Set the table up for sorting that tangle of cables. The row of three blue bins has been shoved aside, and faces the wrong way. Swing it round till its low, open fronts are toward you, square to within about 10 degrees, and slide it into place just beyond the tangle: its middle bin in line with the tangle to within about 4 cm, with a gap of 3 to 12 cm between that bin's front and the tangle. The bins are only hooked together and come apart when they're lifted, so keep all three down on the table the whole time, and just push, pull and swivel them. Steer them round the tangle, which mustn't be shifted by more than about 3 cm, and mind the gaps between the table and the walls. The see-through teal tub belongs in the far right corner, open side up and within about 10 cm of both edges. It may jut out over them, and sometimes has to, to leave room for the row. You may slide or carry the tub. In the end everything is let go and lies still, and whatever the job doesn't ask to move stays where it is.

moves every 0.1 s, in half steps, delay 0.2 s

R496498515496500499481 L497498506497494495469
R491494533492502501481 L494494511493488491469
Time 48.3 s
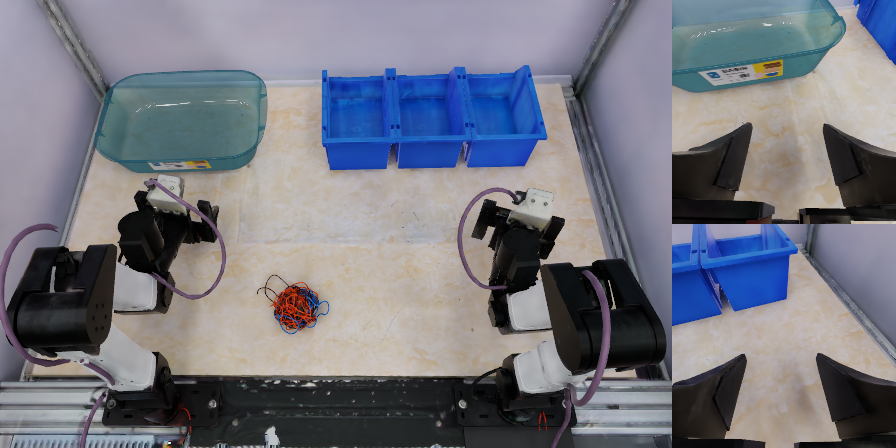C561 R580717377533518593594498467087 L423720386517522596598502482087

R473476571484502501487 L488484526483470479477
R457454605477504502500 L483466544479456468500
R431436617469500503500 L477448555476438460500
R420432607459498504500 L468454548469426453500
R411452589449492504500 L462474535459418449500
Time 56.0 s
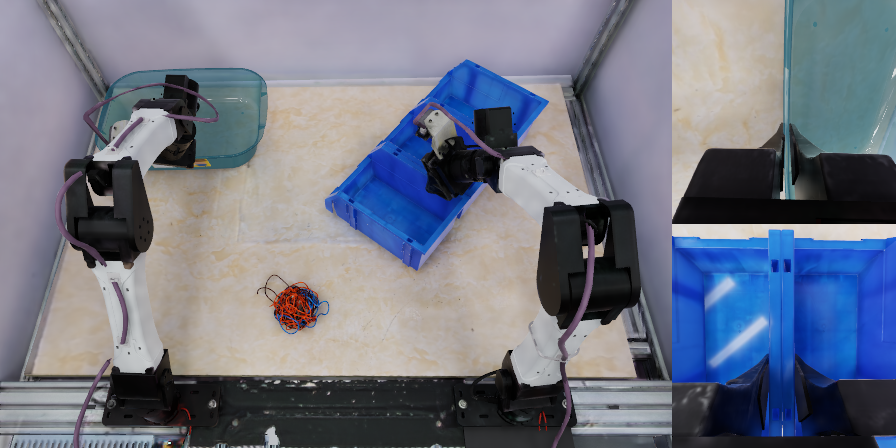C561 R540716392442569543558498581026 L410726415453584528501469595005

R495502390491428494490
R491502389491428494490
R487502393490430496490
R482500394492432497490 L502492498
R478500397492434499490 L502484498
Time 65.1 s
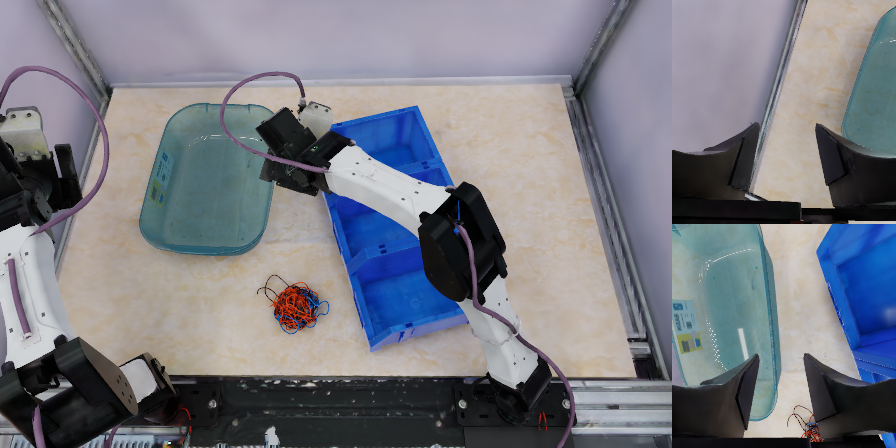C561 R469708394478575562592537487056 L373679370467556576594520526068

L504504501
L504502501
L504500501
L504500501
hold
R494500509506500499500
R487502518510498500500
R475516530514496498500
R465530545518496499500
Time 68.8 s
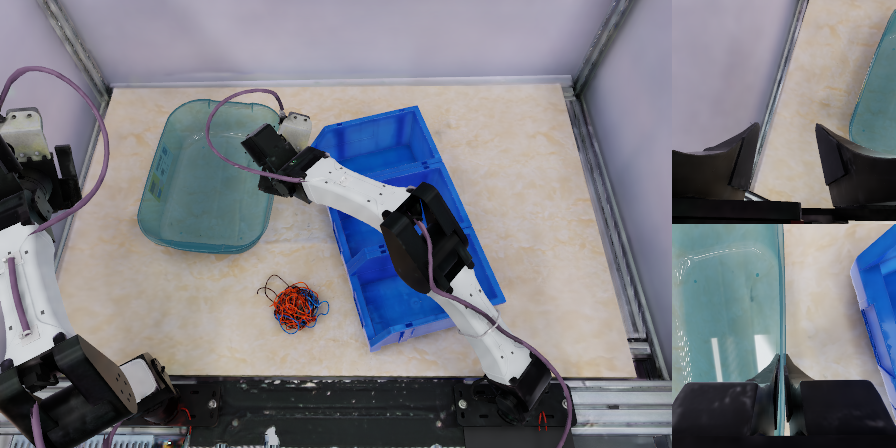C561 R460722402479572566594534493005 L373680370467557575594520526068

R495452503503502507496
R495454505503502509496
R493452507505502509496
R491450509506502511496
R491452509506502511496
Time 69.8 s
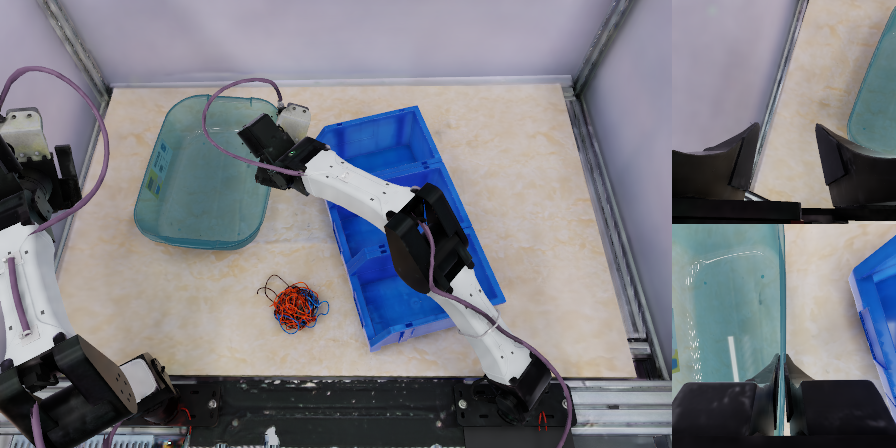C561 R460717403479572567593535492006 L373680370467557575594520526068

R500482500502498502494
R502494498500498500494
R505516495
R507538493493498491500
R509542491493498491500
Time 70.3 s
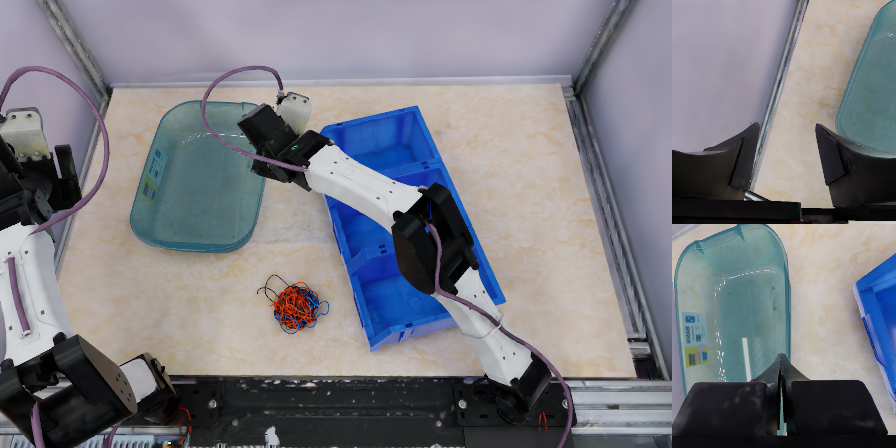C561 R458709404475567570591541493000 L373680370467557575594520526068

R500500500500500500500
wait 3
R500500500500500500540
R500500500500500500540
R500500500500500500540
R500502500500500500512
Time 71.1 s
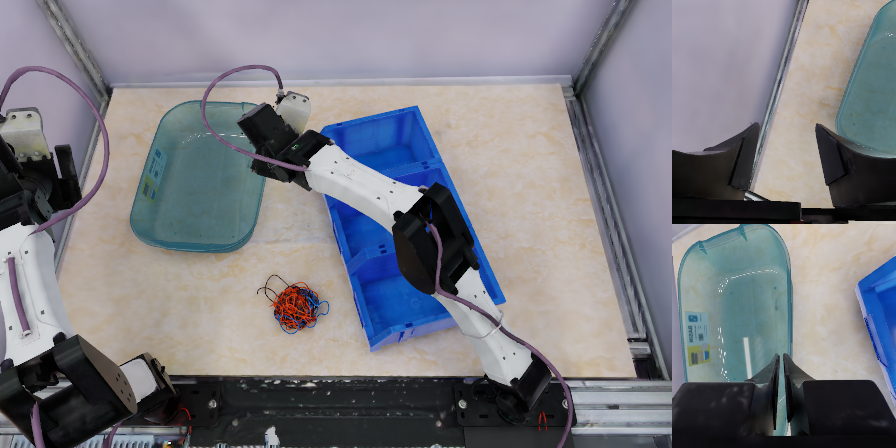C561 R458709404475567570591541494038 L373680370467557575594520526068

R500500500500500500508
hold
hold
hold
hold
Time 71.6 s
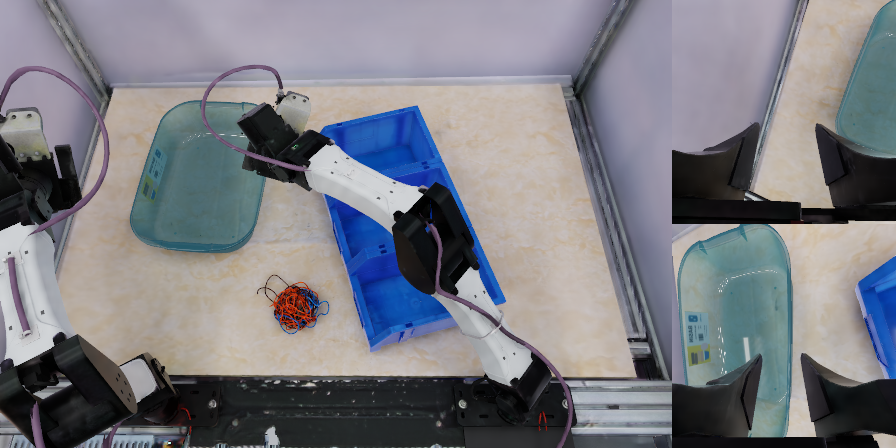C561 R458709404475567570591541494049 L373680370467557575594520526068

R498510500498500500506
R496520501498500498506
R494540501496500497500
R489560502495502495500
R486576502493502495500
R484594501491502493500
R484600499489502490500
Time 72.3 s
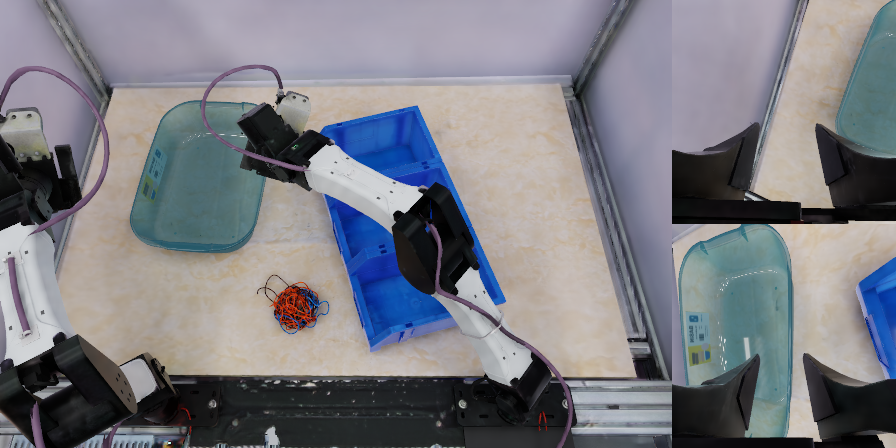C561 R458710404475567569591541493054 L373680370467557575594520526068

R484592499491500493500
R484572499493500495492
R486556496495500495492
R486542496496500497482
R489538494496500497487
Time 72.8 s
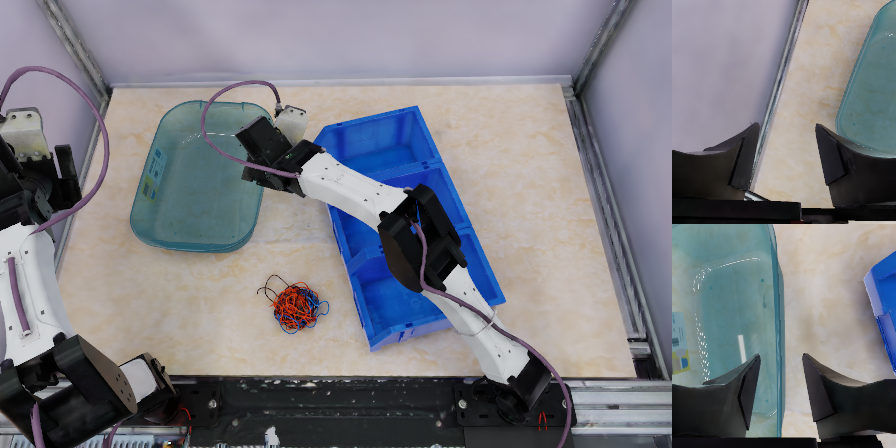C561 R457721405477571567592538491050 L373680370467557575594520526068

R491538493496500497491
R491538493
R491538493
R491536493497500495500
R493528493497500495465
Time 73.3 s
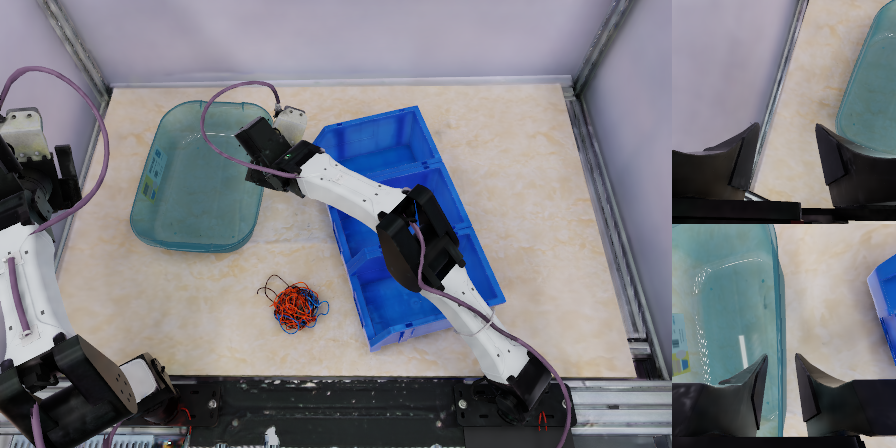C561 R456722405477571567592538491035 L373680370467557575594520526068

R496512497498500498465
R502496500500500500478
R505488505
R505488505
R505490505
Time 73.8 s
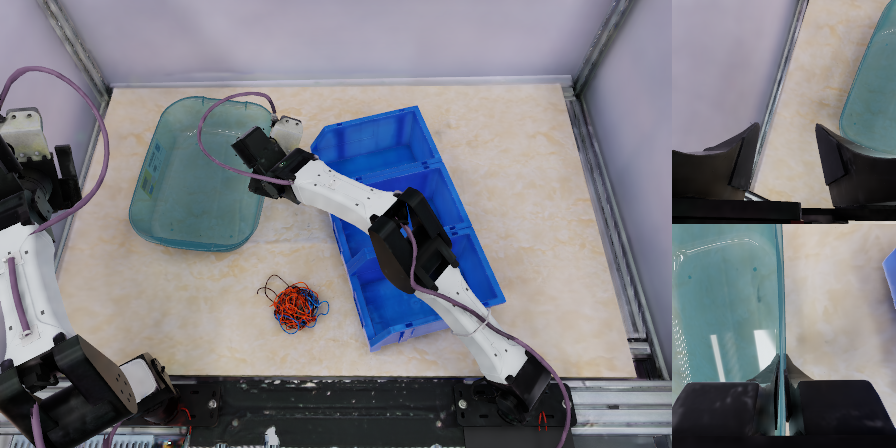C561 R454727404478573565593536491004 L373680370467557575594520526068

R508480503
R510468502
R521450493
R533432485
R540426480
R540420480
R524424492505500505497
R510428504509500509497
R500432510510500512497
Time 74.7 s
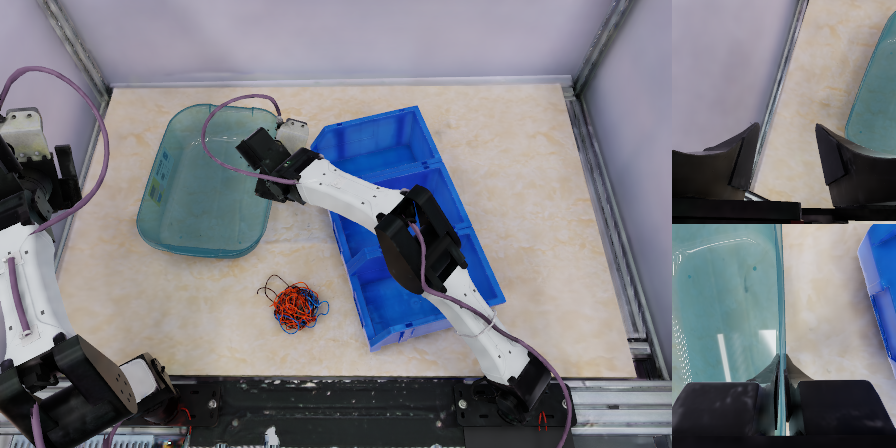C561 R459726399481576562594532490004 L373680370467557575594520526068

R500434510508502511497
R498432510510500512497
R496430512510500512497
R496432512510500512497
R494444511508500511497
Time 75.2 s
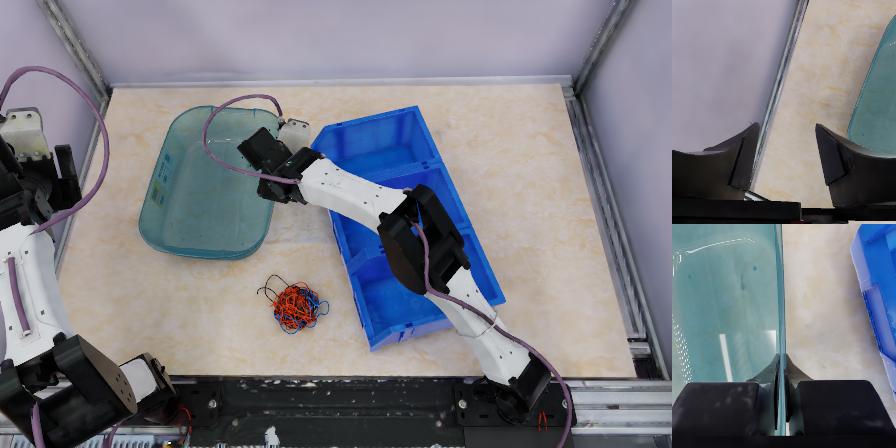C561 R460725398482576562595531490004 L373680370467557575594520526068

R495464507507500509497
R493490503
R494512501
R496520499
R496518499
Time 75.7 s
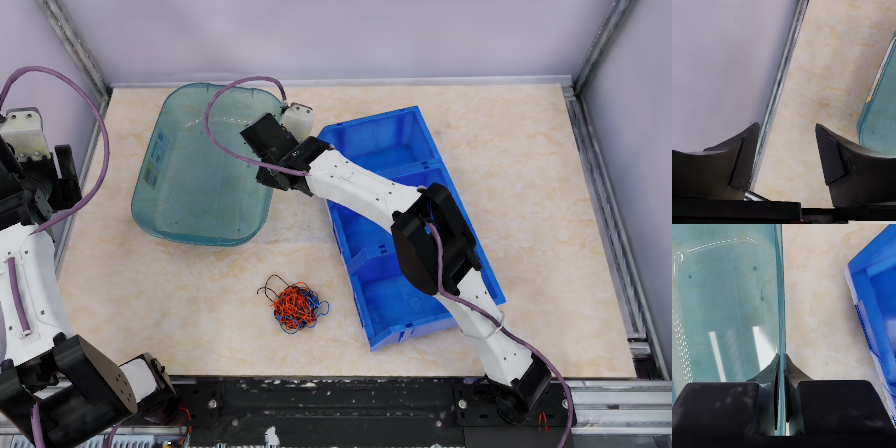C561 R461715401478572566592537491004 L373680370467557575594520526068

R496516499
R498516500
R498516498
R500516498
R500516498
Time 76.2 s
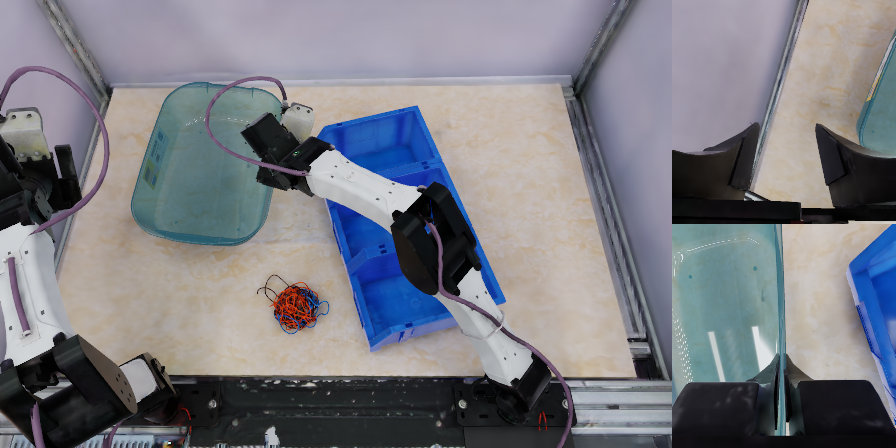C561 R460715401477571566592538491004 L373680370467557575594520526068

R500516498
R500514498
R500514498
R500514498
R500512498
R500512498
R500508500
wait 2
R498496500
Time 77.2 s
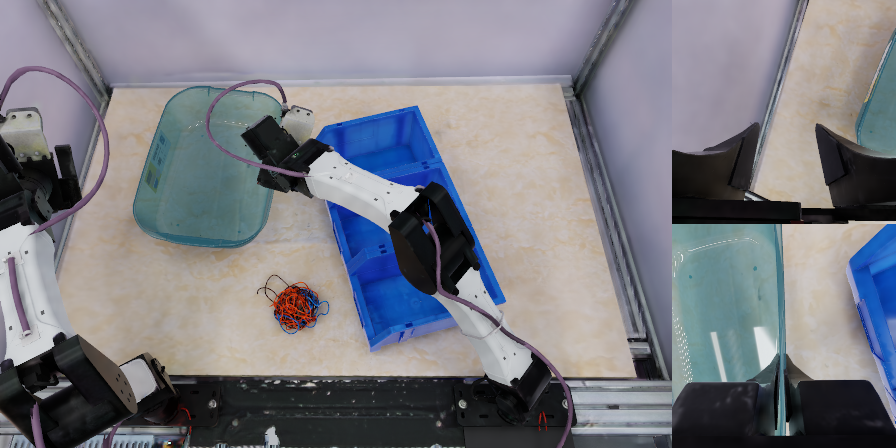C561 R461717401478572565593536491004 L373680370467557575594520526068

R500496500
R500496500
R502480498
R504464499
R521424495500506500497
R536384491500508500497
R566350490502518502497
R595330487504526503497
R630332486505536505497
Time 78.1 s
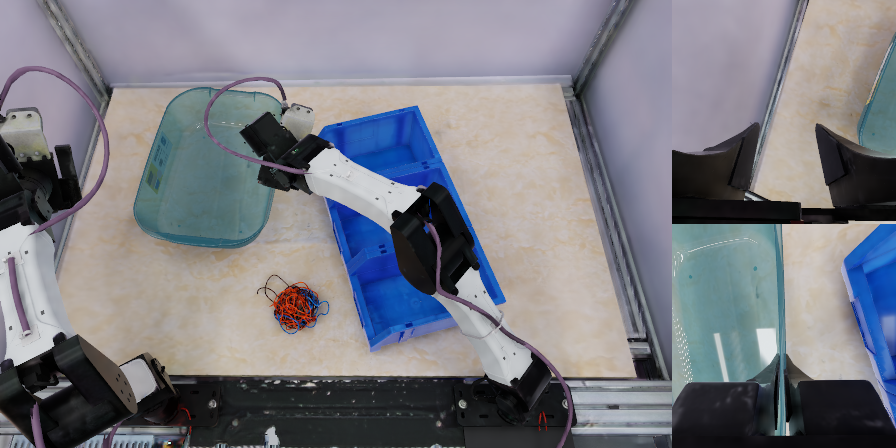C561 R462713399480574564593534490004 L373680370467557575594520526068

R651338490509544506497
R667376496510552504497
R670420499506556501497
R664460502502558498497
R660480501501558496497
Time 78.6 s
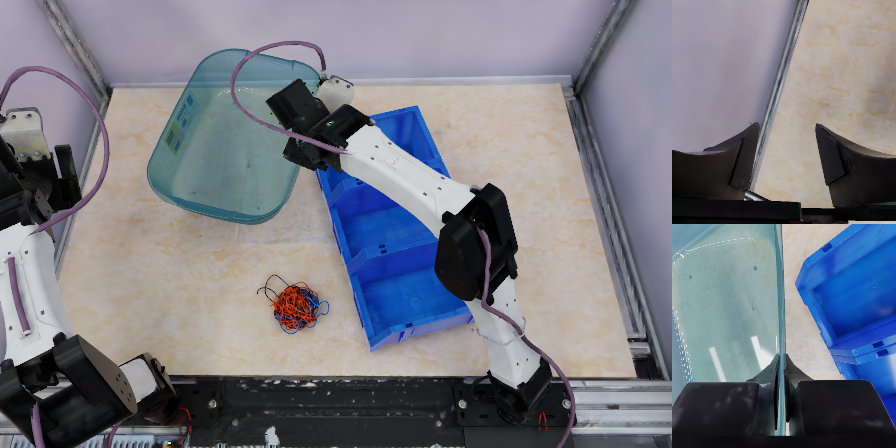C561 R484691398491572568588537472004 L373680370467557575594520526068

R655480504503560496497
R653468506504560499497
R650456512508560499497
R650452512510562500497
R654456512509562497497 L518502501498506500500
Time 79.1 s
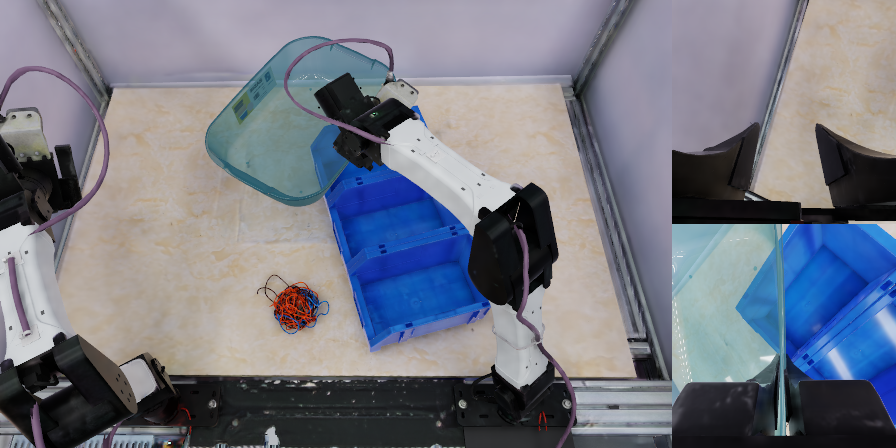C561 R509694401513575565576534445004 L373680370467557575594520526068

R654464510507562497497 L535502499496510499500
R655468508505560495497 L579508498492524499500
R655466508505560493497 L616514496486536498500
R653464508505560493497 L650522489480546499500
R652460510507560493497 L665534482474552498500
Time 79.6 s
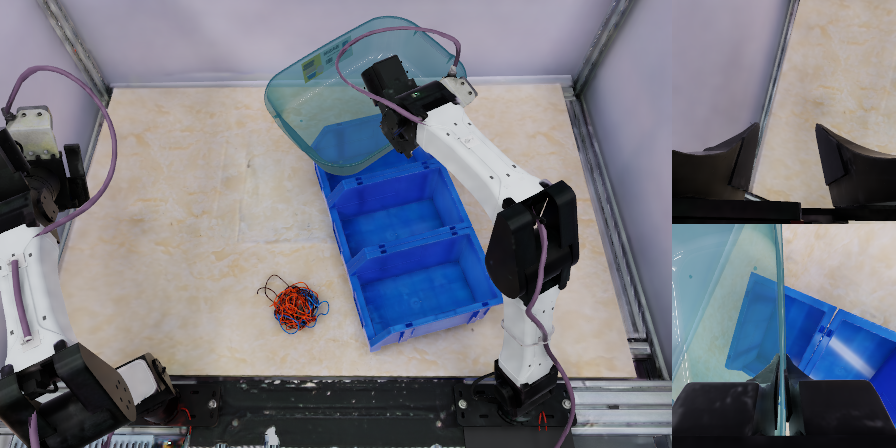C561 R531693406531575559556535425004 L379679371472557577596520520068

R651462516507558491497 L668544476470554497500
R651472516504558490497 L666546472468554499500
R653486516500556488497 L663544471469552501500
R656496513496556487497 L661538471471552502500
R655512506494552487497 L658532472473550502500
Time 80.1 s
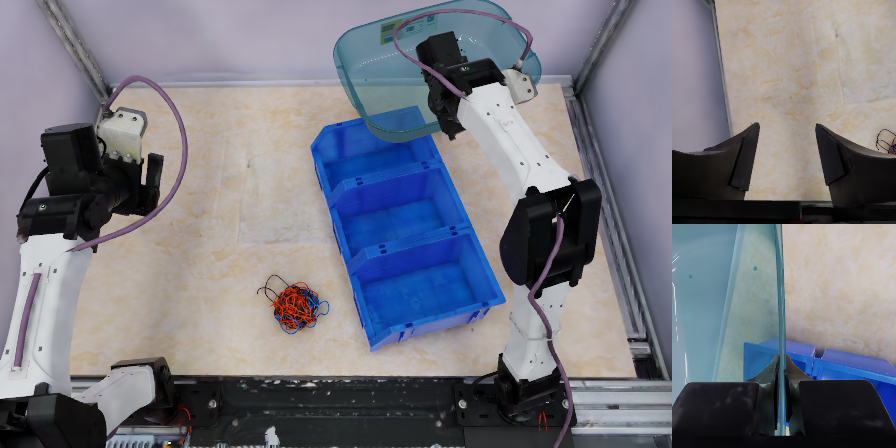C561 R558688412549574547526539412004 L417682369507566575595519475068

R652520502494548489497 L658530474474548500500
R632550495494540489497 L658530472476548500500
R615574492492532489497 L661530471478548501500
R582596493492522489497 L661532469478548501500
R557610495491516491497 L663532467480548501500
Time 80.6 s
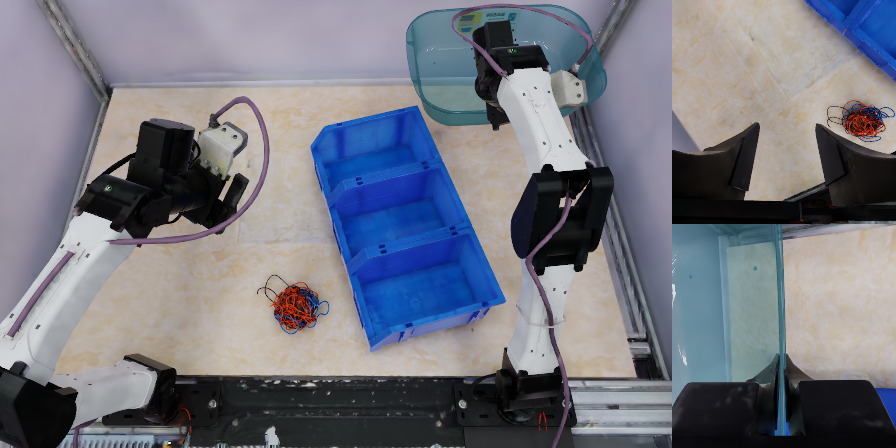C561 R584696415559575530502537407004 L451685364532575558577514438068

R535604499493510491497 L665536469480548501500
R526590502495508491497 L667540466480548501500
R524566502497506491497 L672546464480550499500
R522552501499506492497 L672550464482550499500
R521544497497504493497 L663552465484548498500
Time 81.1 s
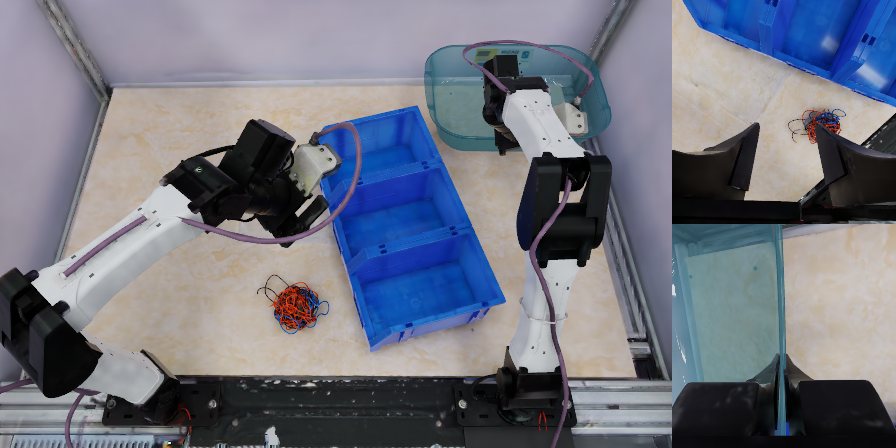C561 R589715414560576524498531405004 L480691359545581539555509417068

R519542493493504493497 L655552468486546496500
R518538491493504493497 L619542474488538496500
R516536486491504493497 L590534480491530494500
R517528482493504493497 L551520486495520495500
R517520482493504493497 L528510490497512495500
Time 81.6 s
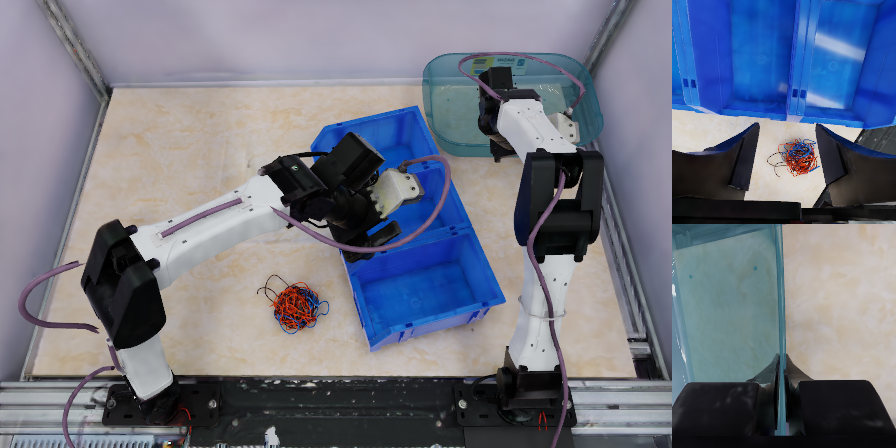C561 R589723416560576524498532405004 L510701354551584518530501405068

R517512484493504493497 L517504493497510495500
R517508484493504493497 L515504492496508497500
R517506484493504493497 L515504494496508497500
R517506484493504493497 L513506494496506497500
R517506484493504493497 L509510493496506499500
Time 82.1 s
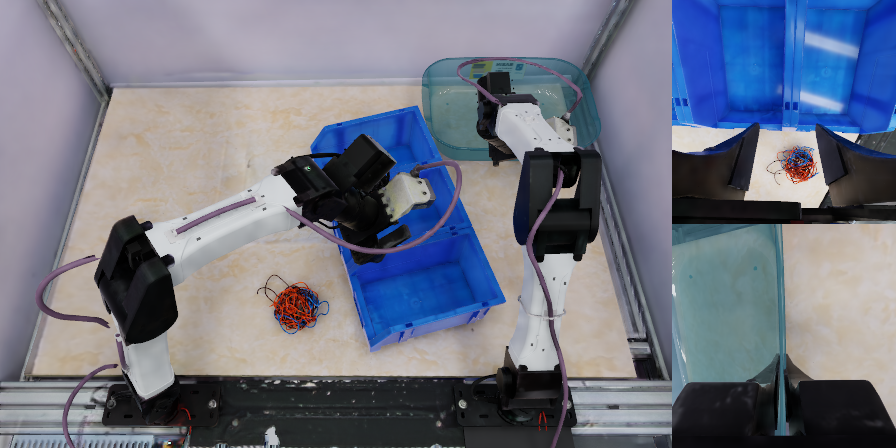C561 R589725416560576524498532405004 L512701354553583516528501404068

R517506484493504495497 L505512493
R517504484493504495497 L503508494
R514502486493502495497 L503504496
R510500487495502495497 L500502500
R504500490
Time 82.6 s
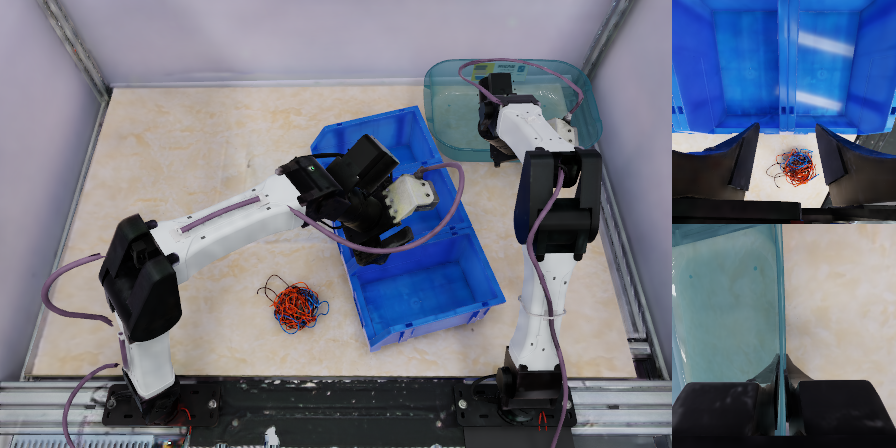C561 R590726415561576523497531405004 L513702353554583513525499403068

R501500494
hold
hold
hold
hold
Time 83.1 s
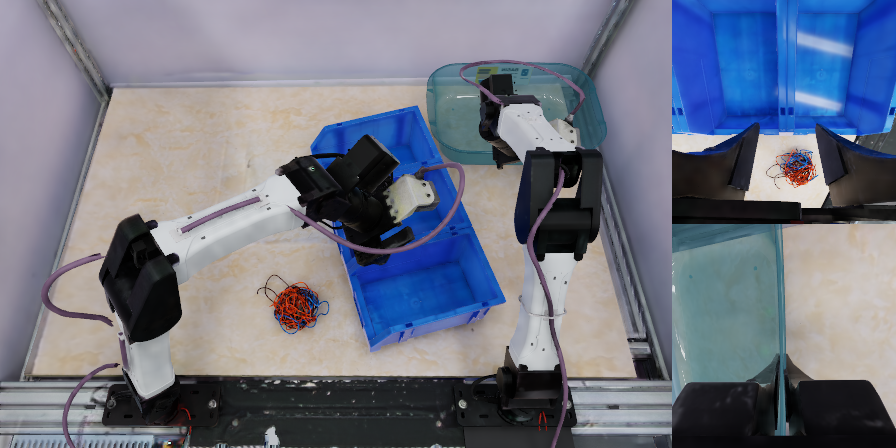C561 R591726414563575521497529404004 L514702353554583513525499403068

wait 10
R500502502 L502514500
R500506502 L506526501
R500504502500500500540 L514550502
R499504504502500500540 L521566505
R498502502502500500540 L525568506
R498504498500498502509 L527560506
R495496491498498502510 L525538506505498495492
R492486485496498501506 L521520507505498495492
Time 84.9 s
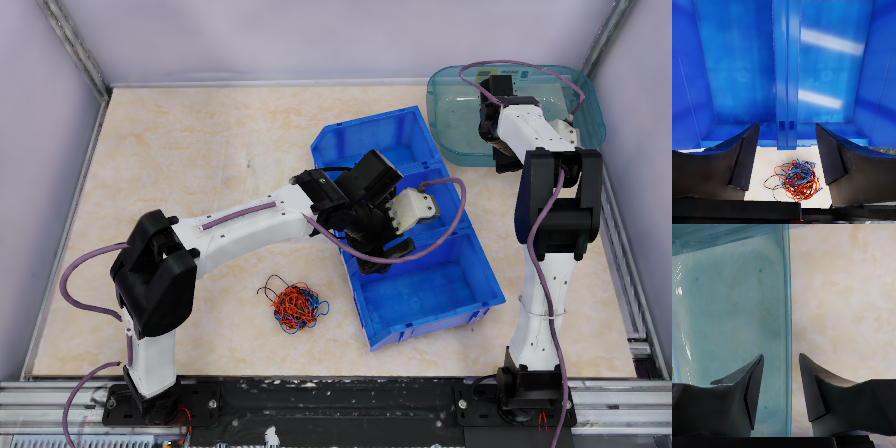C561 R592726415563574522497530405047 L515713353552585511524498403068

R484456475 L517504507505498495482
R481430467 L513498506505496497487
R483428467 L507498505502496498491
R477412466502498502500 L504498503502496498460
R473406465 L502498502502496500460
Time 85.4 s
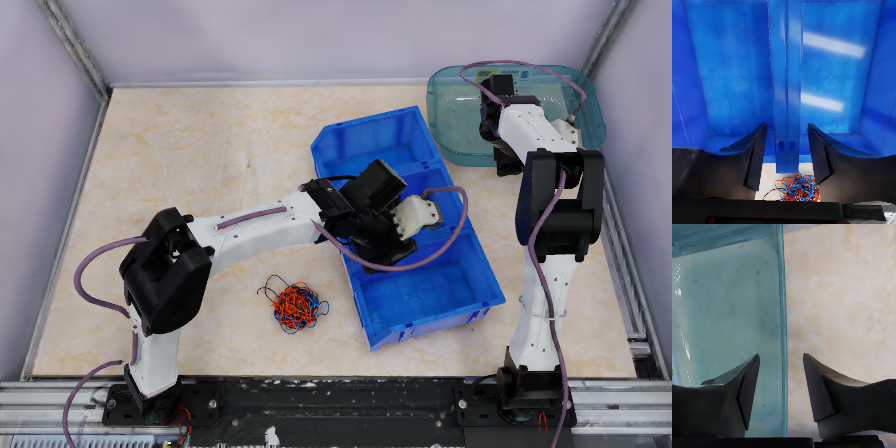C561 R592723413564574520496529404054 L517718353554583512523499403049

R471412463501496504500 L502498500502496500463
R472404461509496507500 L502498500500498500475
R472400459516494513500 L502498500500498500475
R475422466514494512500 L502498500500498500475
R471442465518492517500
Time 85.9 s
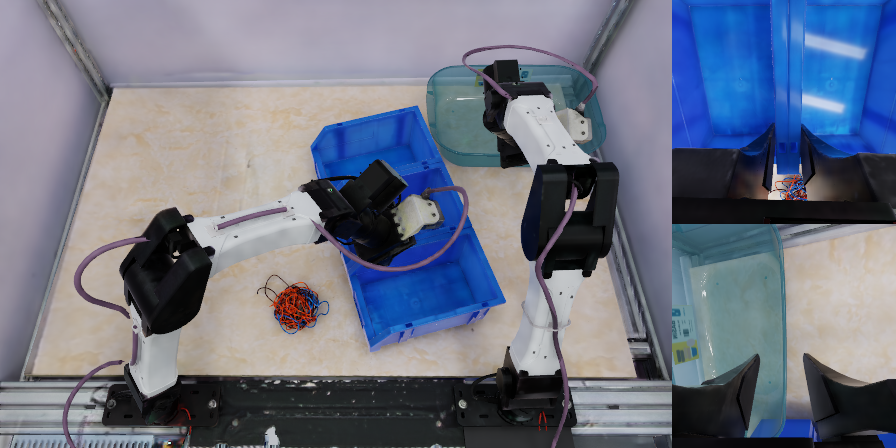C561 R589706408563573526496536407054 L518717354554583513524499403026

R466462472519490521500
R465484478517490523500 L500500502500494500490
R467480493519490523500 L497502506500490500490
R473482506515492519500 L489504517500480500490
R477492506510492516500 L482504525500470500490
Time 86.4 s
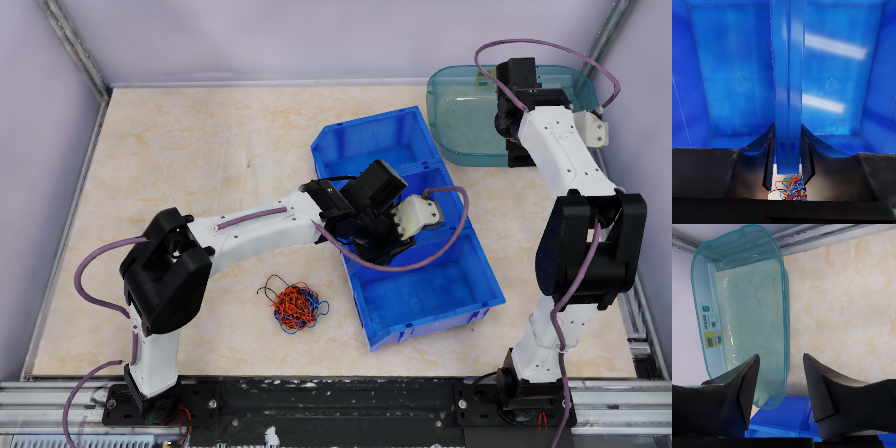C561 R588696402559573535495546412054 L518717354554583513524500403026

R479500505504494513500 L472504534498458500490
R479504503500494510500 L463504539498450502490
R480502501500494510500 L452504545495442503490
R482502501500494510500 L441506551495436505490
R486502500501494508500 L432506556495432505490
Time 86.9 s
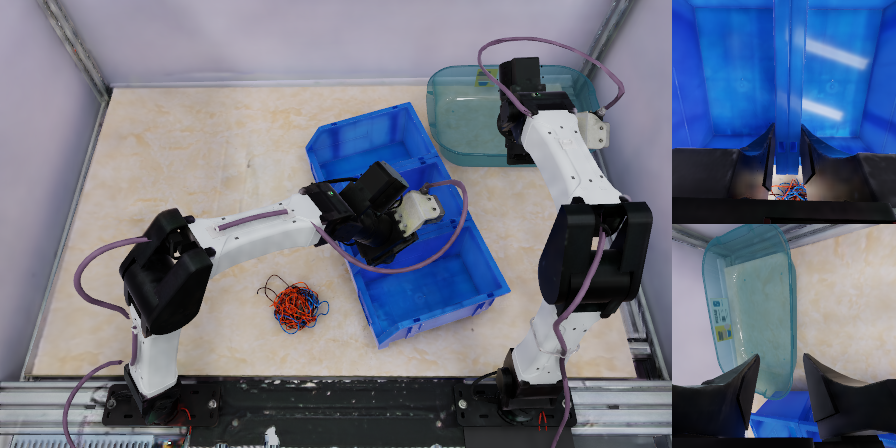C561 R586695403557573538495550413054 L519717356555581521535500406026

R490500498501496506500 L426506559493430505490
R494500499 L422506561493428507490
R496496499 L420506558493428507490
L420506556493428507490
L423506553493428507490
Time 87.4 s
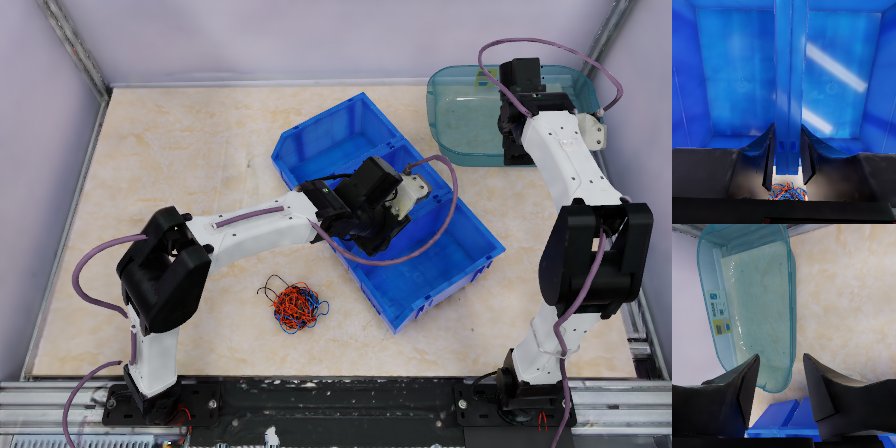C561 R584696403552575540495550413054 L514718364547581536560500420026

L425506551493430507490
L425506551493430505490
L427504553493430505490
L428504556493428505490
L430506558491428505490
